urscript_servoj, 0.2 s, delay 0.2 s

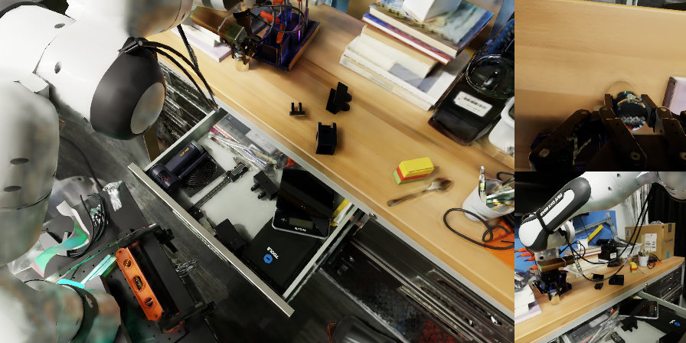R joints 21 46 16 -74 -14 119 18, 636 391 384, 0 -1 -100, -34 94 -1, 39. Camera 287 -242 1052, 25 40 -88, 83 -55 -2
servoj([0.3594, 0.8088, 0.2777, -1.2877, -0.2490, 2.0834, 0.3143])
rq_move(143)

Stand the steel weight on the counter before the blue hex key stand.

servoj([0.3607, 0.8051, 0.2760, -1.2870, -0.2473, 2.0792, 0.3137])
rq_move(91)
